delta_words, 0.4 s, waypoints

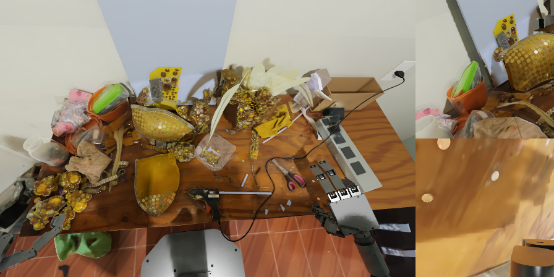R 467 619 114, 4 84 53, -8 53 -84, 119, tips -61 -33 151, -101 -167 146, -78 -189 142, -6 -90 65. L -416 497 21, -8 35 93, 100 2 8, 129, tips -62 47 147, -95 192 126, -73 218 119, -11 105 32. Camera 674, 8 90 44, 100 -9 0

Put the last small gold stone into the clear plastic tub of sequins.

R down 1 near 9 tipnear 1 open 5t500500500i500501500m500501500r500500500 Lt500500500i500500500m500500500
